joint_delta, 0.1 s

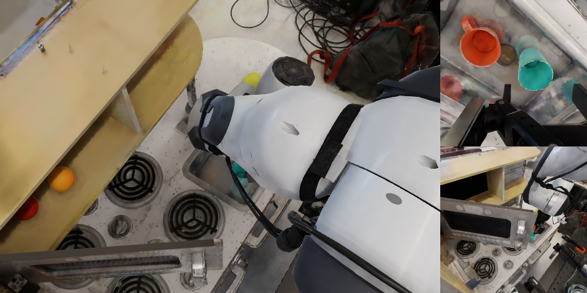R joints 15 55 -26 -113 76 152 -113, 533 -145 47, 10 9 -99, -66 75 0, 70. Camera 363 206 970, 23 -34 -91, -82 -57 0

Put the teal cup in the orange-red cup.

R485538518533517509491499
